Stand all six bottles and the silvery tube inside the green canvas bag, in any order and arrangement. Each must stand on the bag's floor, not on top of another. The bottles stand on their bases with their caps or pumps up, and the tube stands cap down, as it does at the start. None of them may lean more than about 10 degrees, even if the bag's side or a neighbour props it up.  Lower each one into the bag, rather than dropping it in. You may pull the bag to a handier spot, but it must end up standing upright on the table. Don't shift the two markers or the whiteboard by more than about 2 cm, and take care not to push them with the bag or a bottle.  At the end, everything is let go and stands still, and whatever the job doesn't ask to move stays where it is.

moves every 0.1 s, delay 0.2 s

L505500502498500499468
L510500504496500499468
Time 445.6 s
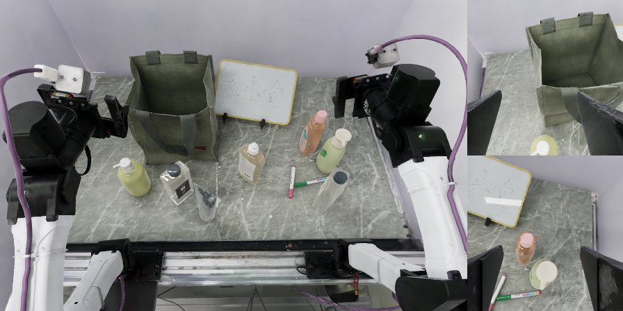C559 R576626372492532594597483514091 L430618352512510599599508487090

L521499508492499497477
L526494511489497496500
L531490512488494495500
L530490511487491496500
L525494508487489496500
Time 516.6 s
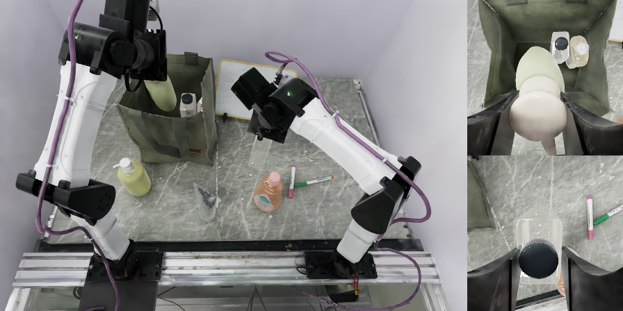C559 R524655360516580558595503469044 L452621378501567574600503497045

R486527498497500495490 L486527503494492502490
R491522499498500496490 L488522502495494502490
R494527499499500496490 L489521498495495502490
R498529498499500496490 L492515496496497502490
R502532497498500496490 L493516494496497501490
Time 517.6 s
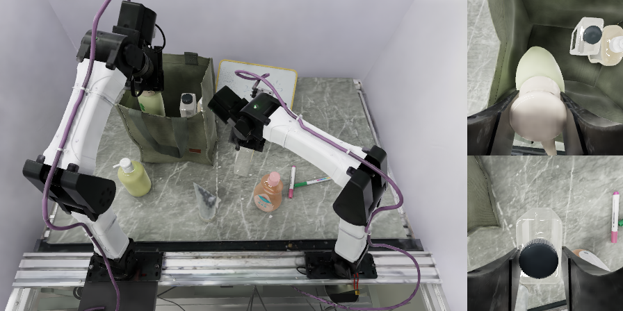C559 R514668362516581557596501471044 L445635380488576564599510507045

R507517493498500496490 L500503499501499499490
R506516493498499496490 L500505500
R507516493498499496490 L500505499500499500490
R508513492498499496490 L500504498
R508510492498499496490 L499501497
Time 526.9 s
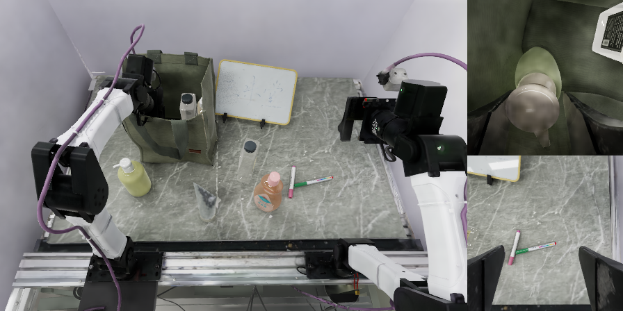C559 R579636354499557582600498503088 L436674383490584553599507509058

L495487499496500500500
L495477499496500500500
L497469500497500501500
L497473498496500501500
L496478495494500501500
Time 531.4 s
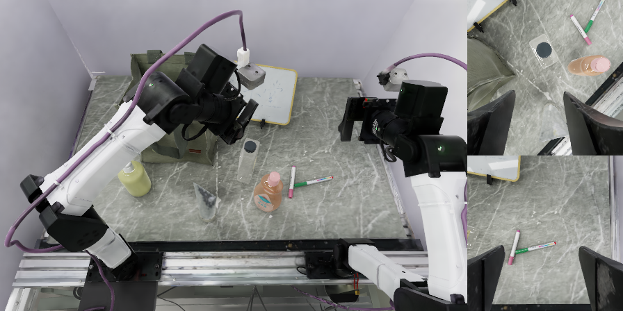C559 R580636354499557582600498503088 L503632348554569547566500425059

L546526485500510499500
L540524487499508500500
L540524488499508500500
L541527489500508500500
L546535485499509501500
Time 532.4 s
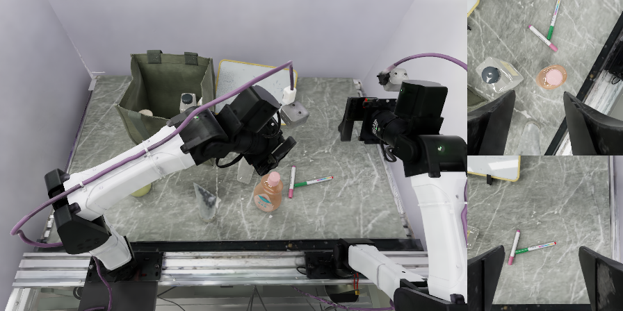C559 R580636354499557582600498503088 L524640335566566537548501412059

L524530496499504501500
L519530500
L515530501
L514531500499502502500
L513529500499502502500
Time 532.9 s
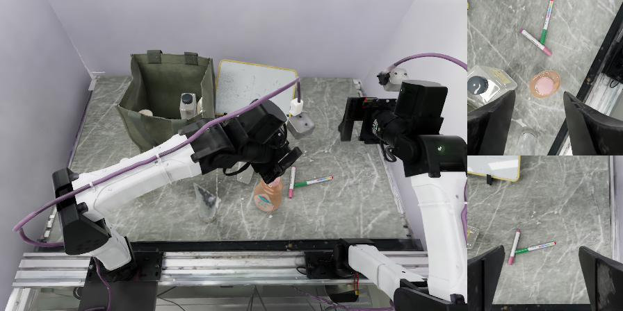C559 R580636354499557582600498503088 L529645333568565535545501411059

L513528500
L513524499
L512521499
L511518499
L510516499
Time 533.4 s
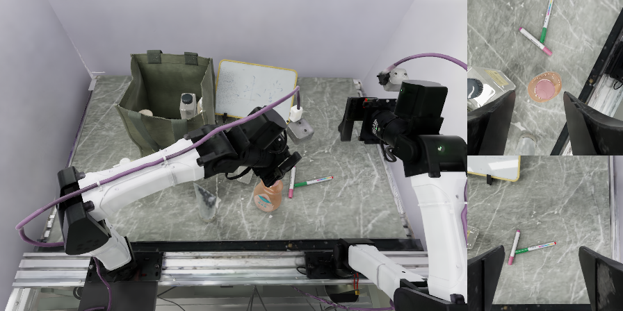C559 R580636354499557582600498503088 L530651333568565535545500411059

L509516498499502502500
L509516498499501503500
L509517498499502503500
L508516498498501503500
L505514500498501503500
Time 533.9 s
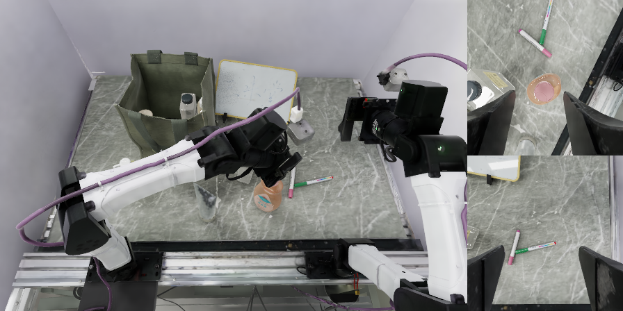C559 R580636354499557582600498503088 L531651333568564535545500411059

L502509501
L500502500
hold
hold
hold
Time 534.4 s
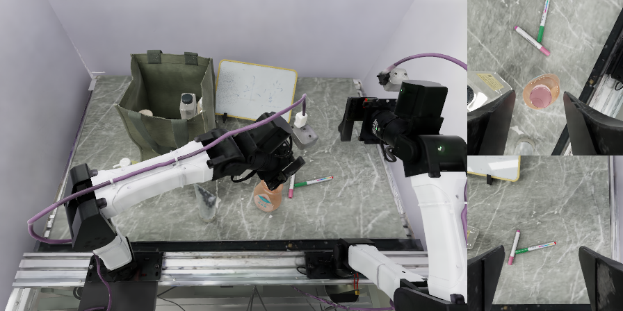C559 R580636354499557582600498503088 L533655333567567533544500410059

L500507500
L500515499
L500521499500502500500
L500519499
L502511500502502497500
L504505500502502496500
L504501500502502496500
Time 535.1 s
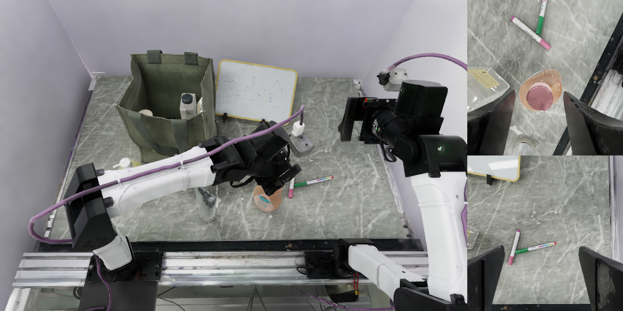C559 R580636354499557582600498503088 L532663332565569532543501410059

L504498500502502496500
L503498499501502496500
L502501499501502497500
L501501498501502497500
L501497499501501497500
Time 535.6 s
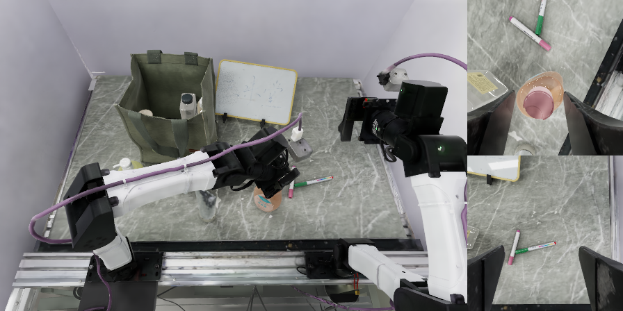C559 R580636354499557582600498503088 L532668333566568532542501409059

L501495499
L501492499
L501492499
L500493499
L500493499
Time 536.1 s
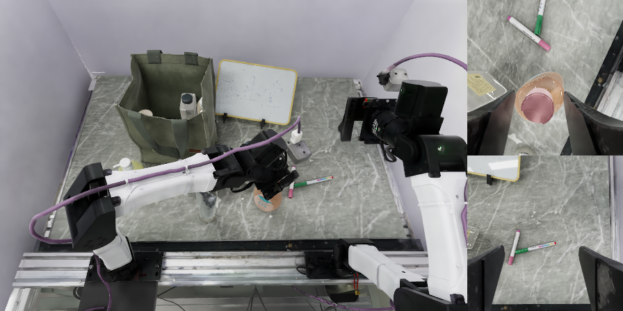C559 R580636354499557582600498503088 L532669333566568532542502409059

L500493499
L499493499
L499494499
L500496500
hold
hold
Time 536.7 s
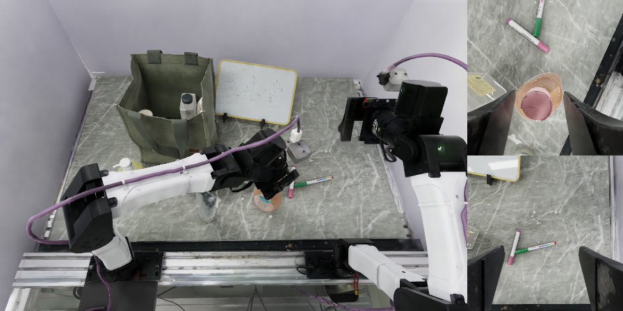C559 R580636354499557582600498503088 L533667332568566531541501409059

L500502500
L500502500
L500502500
L500502500
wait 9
L500502500500500501460
L500502500500500501460
L500502500500500501460
L499502500499500501471
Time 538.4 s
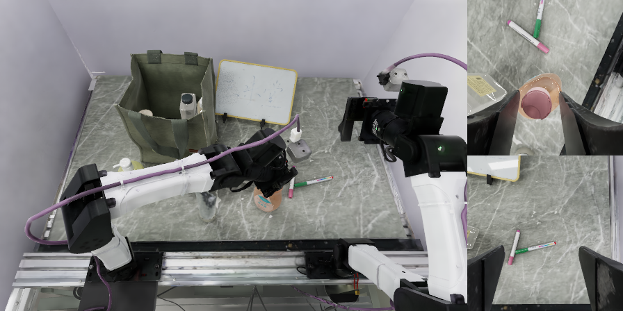C559 R580636354499557582600498503088 L533667332568566532541501409039

L499502500499500501471
L499502500499500501471
L500496500500500500490
L501490501501500499490
L502479502501500497490
L502467503502500496490
L502454503502500496490
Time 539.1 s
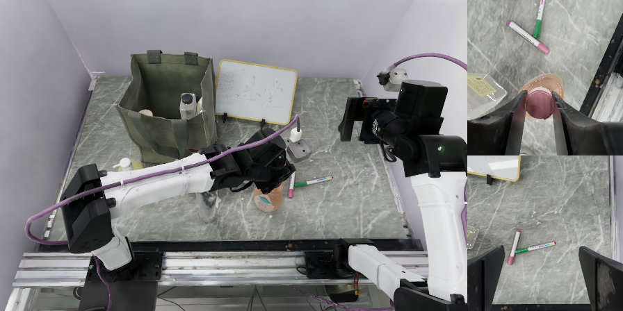C559 R580636354499557582600498503088 L533667332568566532541501409030

L504441504503500494490
L507434505504500492490
L509432506505500489490
L509445506505500489490
L507460505505500491490
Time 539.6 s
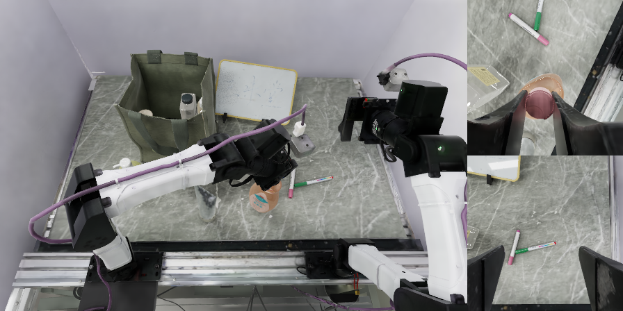C559 R580636354499557582600498503088 L531660331564571530541501409030

L507471505504500492490
L508472505504500491490
L510468506505500489490
L512465507506500488490
L512465507506500488490
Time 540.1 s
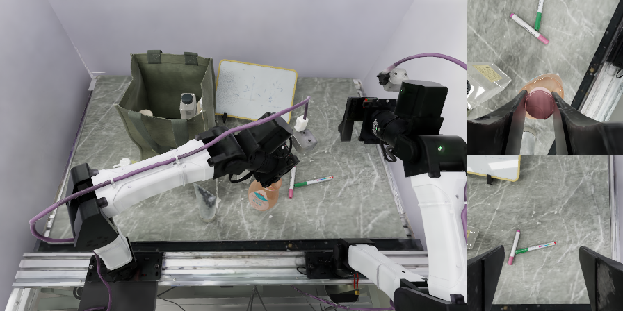C559 R580636354499557582600498503088 L530657331563572529541501409030

L511467507506500489490
L508474505505500491490
L504483503503500493490
L501489501502500496490
L499493500
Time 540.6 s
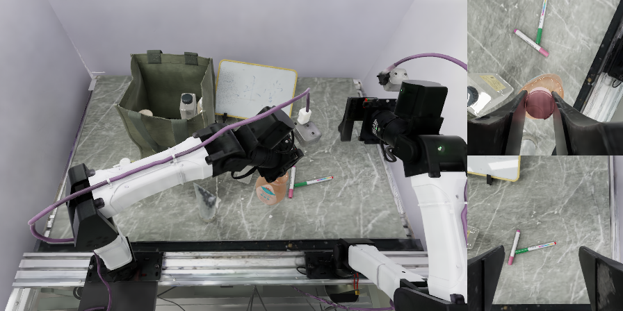C559 R580636354499557582600498503088 L533651333568566532541501409030

L499497500
L499502500
L499504500
L499504500
L499504500
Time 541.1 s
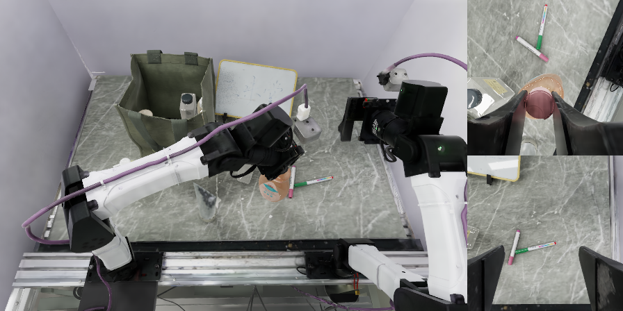C559 R580636354499557582600498503088 L533647333570563533541501409030

L499504500
L499504500
L500504500
L499504500
L499504500
L499504500
L499503499
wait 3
L499493500
L498485500
L491468502501497498490
L485452503501495496490
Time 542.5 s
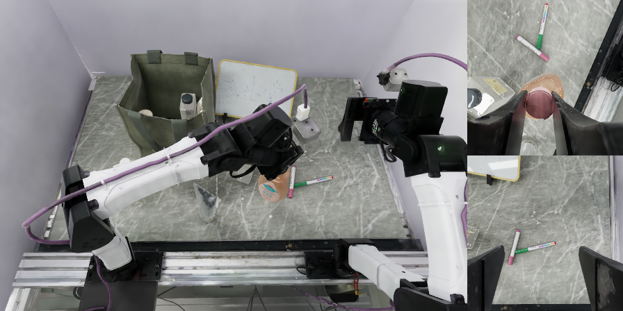C559 R580636354499557582600498503088 L533648333570563533541501409030

L476438507502491494490
L467430509503488492490
L458427511504485491490
L452430514504484492490
L449436517505482492490
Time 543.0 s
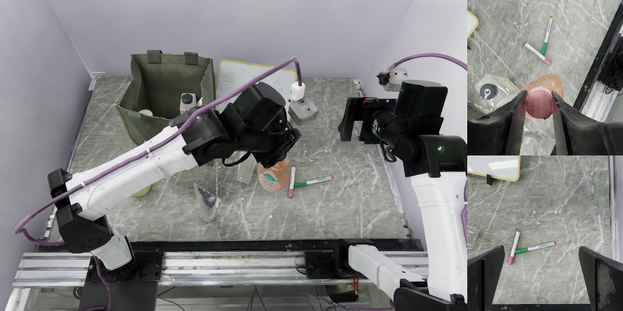C559 R580636354499557582600498503088 L528632335572558538546500411030

L449441520505481493490
L448447522505480493490
L448448522505480493490
L446449524506479492490
L444449524507479492490
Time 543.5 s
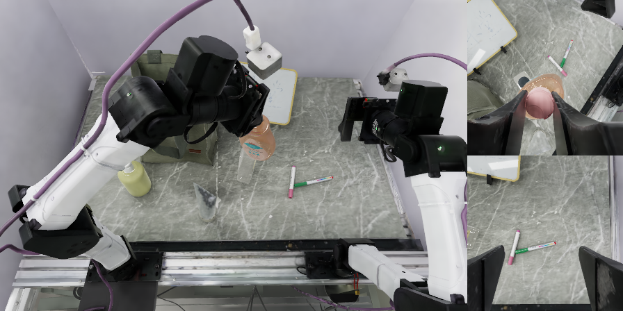C559 R580636354499557582600498503088 L511607341570545555562501421030

L441452525508477492490
L439455525508476492490
L444468525506476494490
L449479525504478496490
L457487523502480497490
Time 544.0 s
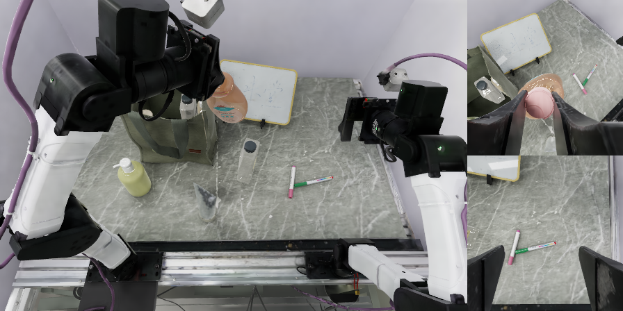C559 R580636354499557582600498503088 L489590350557533575579501439030

L460495525500480498490
L461498527499480498490
L465500528499480498490
L467506532498479499490
L471512536497479499490
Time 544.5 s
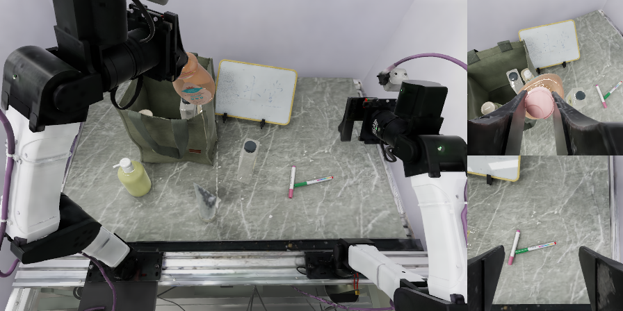C559 R580636354499557582600498503088 L472587357539532587591500459030

L476516538496480499490
L480524543494480499490
L484531548493480499490
L487536551492480499490
L487536552494481498490
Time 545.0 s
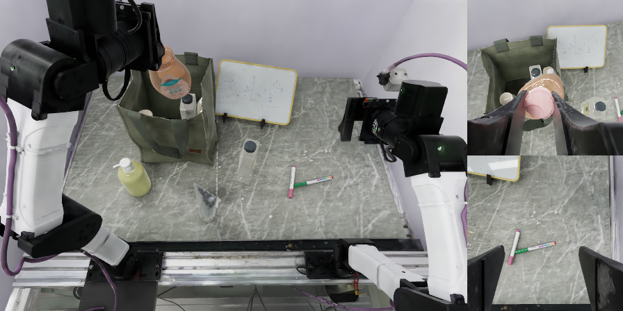C559 R580636354499557582600498503088 L460590364520535591598499479030

L487533552496481498490
L485531550497481498490
L489520540499485498490
L486521539500485499490
L483525539499486500490
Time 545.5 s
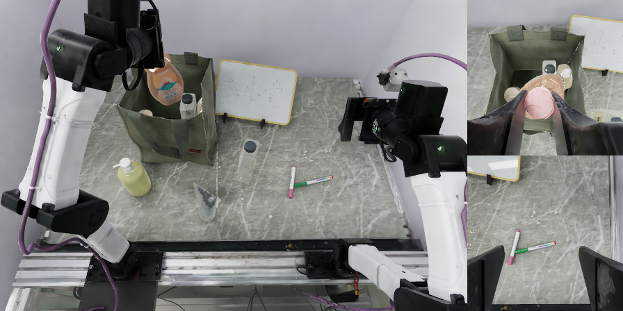C559 R580636354499557582600498503088 L456604377504546589600498497030

L480528540499485501490
L475529541498485502490
L475528539498487503490
L480521531499489503490
L481517526500491503490
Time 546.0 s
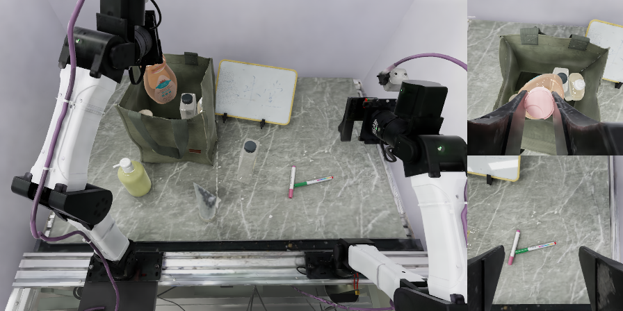C559 R580636354499557582600498503088 L450612387493549587600499508030

L483515523500492503490
L484515522500493503490
L486513520500494504490
L491516518499495504490
L495518517498496504490
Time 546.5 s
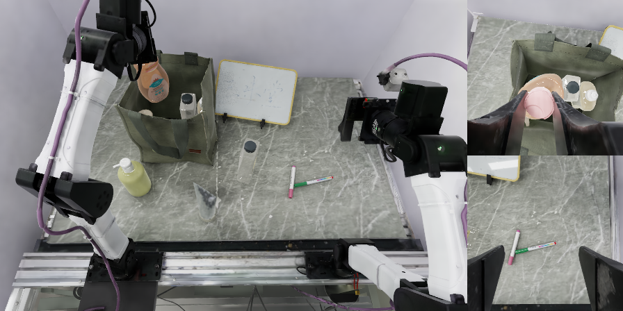C559 R580636354499557582600498503088 L444616392487550586599500515030

L496519516498496503490
L496520516498496503490
L495519515498496503490
L495518515498496503490
L495515514499496503490
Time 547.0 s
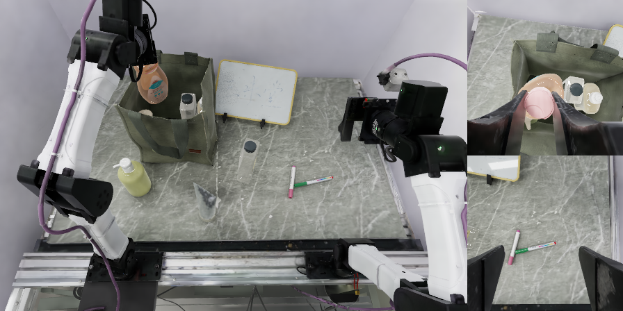C559 R580636354499557582600498503088 L443620394486551585599501515030

L495512513499496503490
L496512512499496503490
L495510511499496503490
L495509511499496502490
L495509511499496503490
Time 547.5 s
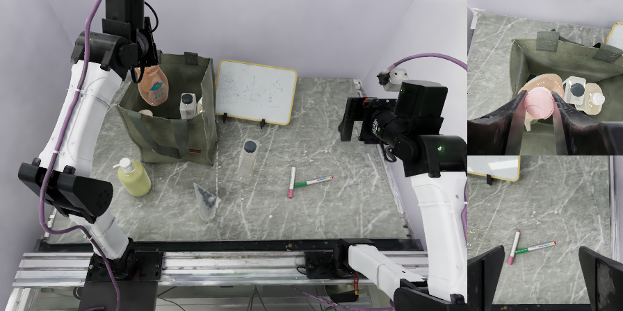C559 R580636354499557582600498503088 L443621394486552585599501516030

L495508510499497502490
L495504507500497502490
L496498502
L497493499
L499493499
